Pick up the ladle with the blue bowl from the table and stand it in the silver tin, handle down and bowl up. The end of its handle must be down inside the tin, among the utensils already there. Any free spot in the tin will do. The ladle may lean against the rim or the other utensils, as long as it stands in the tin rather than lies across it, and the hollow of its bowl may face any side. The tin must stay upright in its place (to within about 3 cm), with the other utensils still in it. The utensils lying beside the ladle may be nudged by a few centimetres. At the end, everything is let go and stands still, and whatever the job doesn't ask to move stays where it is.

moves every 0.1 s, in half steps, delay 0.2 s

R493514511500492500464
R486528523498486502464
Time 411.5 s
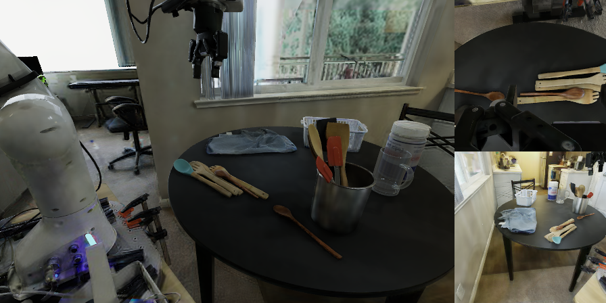C526 R485524405491597478437511577087e396453346

R472556546496470502466
R460580563496458504476
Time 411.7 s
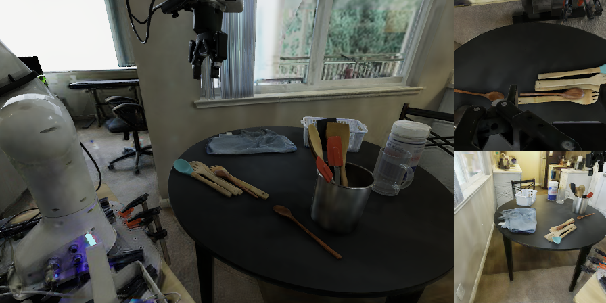C526 R484525405491597478436511576076e396453346

R449608580494442503485
R444626587491432505494
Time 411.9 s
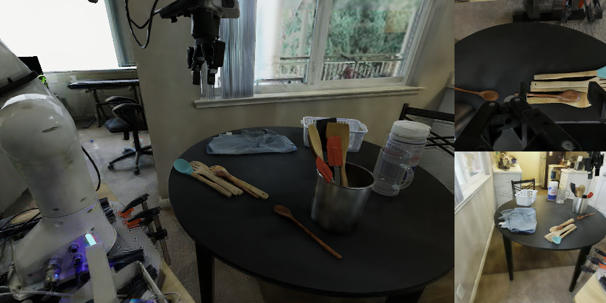C526 R481530410492597476430511570058e397453347

R444638589491422505500
R448644586489416505500
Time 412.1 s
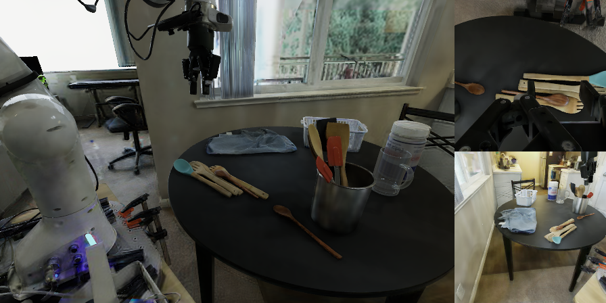C526 R477539417495596474419511558051e399453348

R454646580489410507500
R459648577487406507500
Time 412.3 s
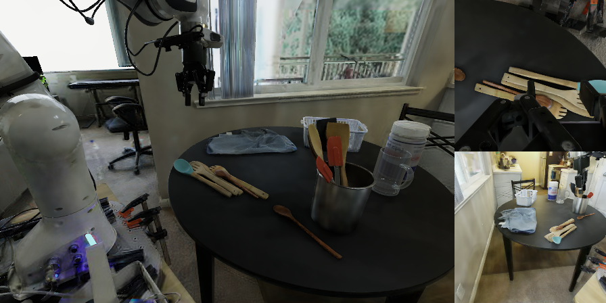C526 R471550424499596471409511540051e401452352

R468644567487402507500
R472642562487400509500
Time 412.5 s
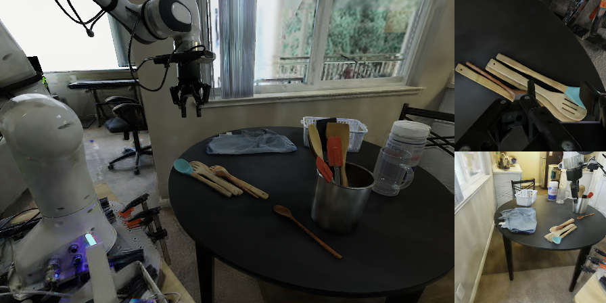C526 R467561430504595469402510518051e404452356

R483634549487400509500
R490628539489400509500
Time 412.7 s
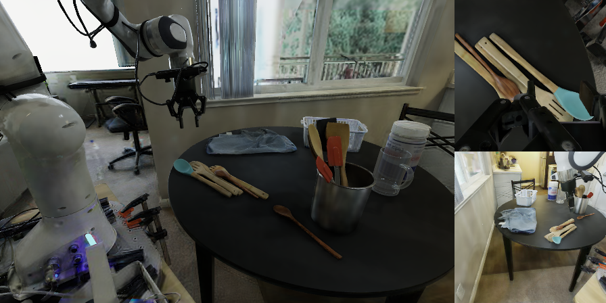C526 R464572435511594468401509492051e408453362

R500612524489406509500
R505598514489414509500
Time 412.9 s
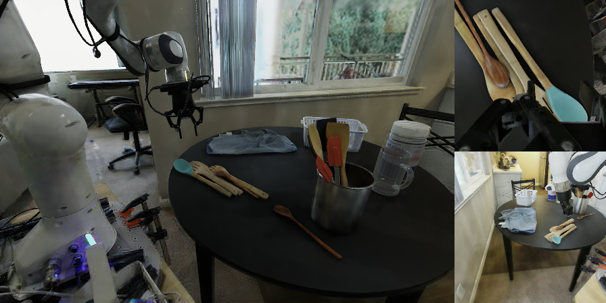C526 R463582438517593468406506467051e411453367

R507574507491428507500
R510558503493440505500
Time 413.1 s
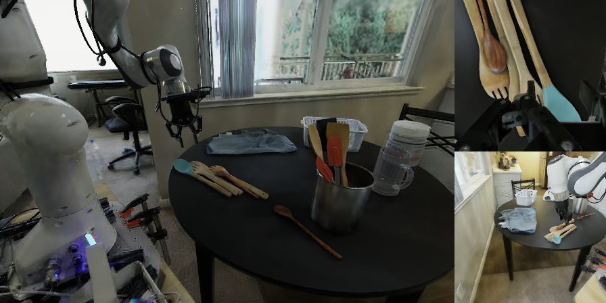C526 R463591439522593470416503447051e414454372

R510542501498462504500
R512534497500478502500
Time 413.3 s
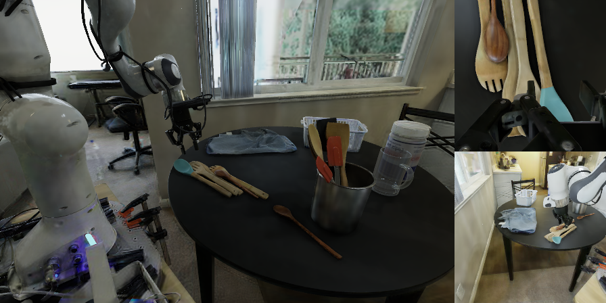C526 R463596440525592472425500434051e416455374

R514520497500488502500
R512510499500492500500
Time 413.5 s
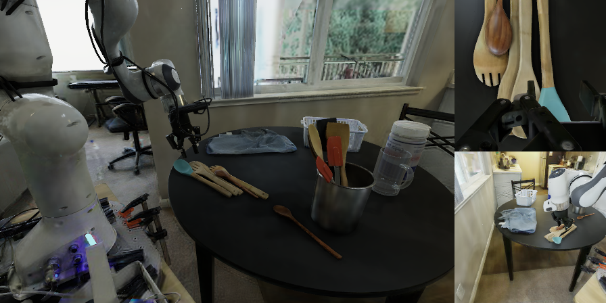C526 R463599439527592473430499429051e417456376

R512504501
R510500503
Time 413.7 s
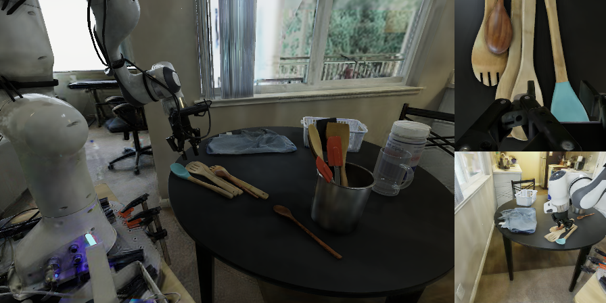C526 R463600439527592473431499428051e417456376

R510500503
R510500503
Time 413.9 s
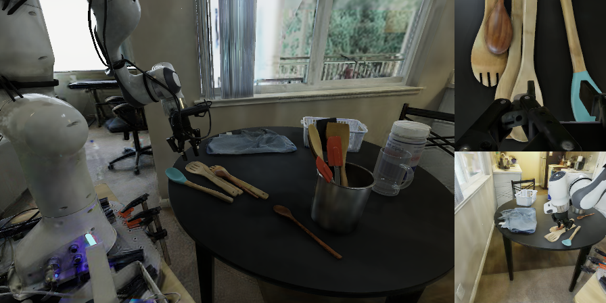C526 R463600439527592473431499428051e417456376

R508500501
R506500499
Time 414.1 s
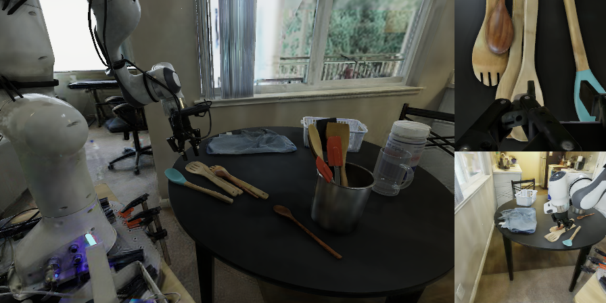C526 R464600439528592473432499427051e418456376

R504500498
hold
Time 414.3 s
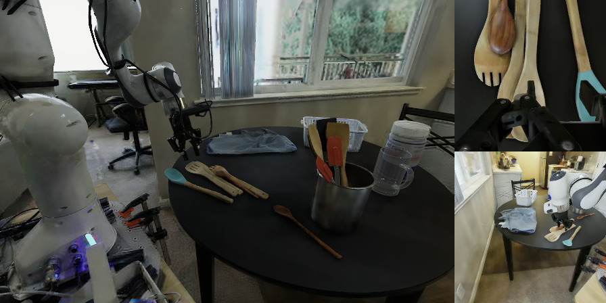C526 R465600439528592474432499427051e418456376

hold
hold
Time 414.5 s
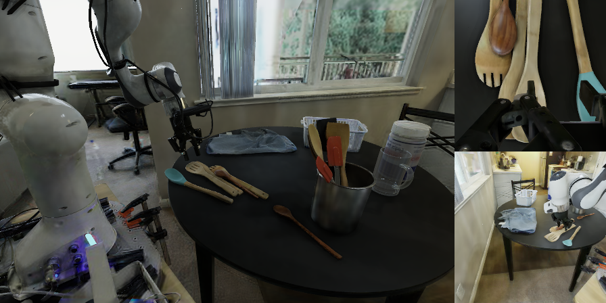C526 R465600439528592474432499426051e418456376

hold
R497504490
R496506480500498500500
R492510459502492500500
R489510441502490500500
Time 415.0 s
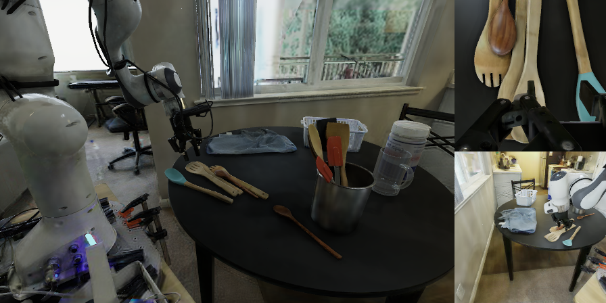C526 R465601438528592474433499426051e418456376

R489510427502486500500
R489506421502482498500
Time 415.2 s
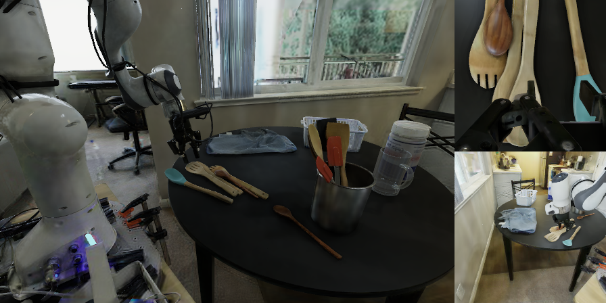C526 R464603436528593474435499424051e418456376

R490502429502480498500
R492500439502480498500
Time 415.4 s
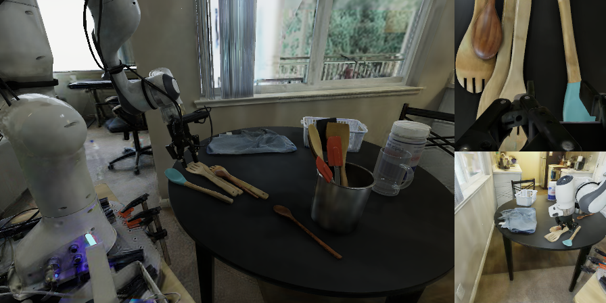C526 R463605430528593475438498422051e417455374

R496496459502482498500
R500494474502486498500
